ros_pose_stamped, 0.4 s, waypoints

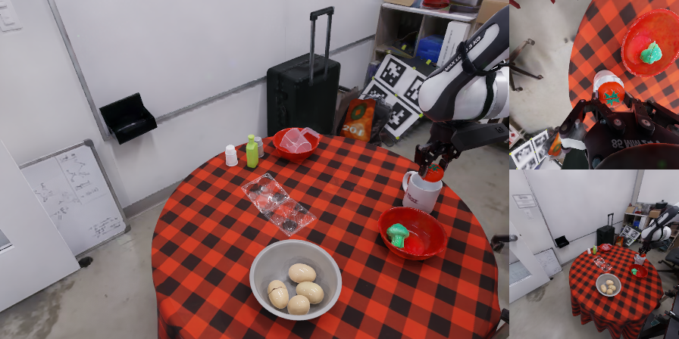R 505 -333 132, 1 1 -100, 42 91 1, 57. Camera 288 468 721, 60 -50 -63, -67 -74 -4
pose: {position: {x: 0.5054, y: -0.3329, z: 0.1320}, orientation: {x: 0.217, y: 0.976, z: 0.005, w: 0.002}}
gripper: {position: 0.0570}

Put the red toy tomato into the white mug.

pose: {position: {x: 0.5094, y: -0.3364, z: 0.1145}, orientation: {x: 0.230, y: 0.973, z: 0.001, w: 0.000}}
gripper: {position: 0.0175}
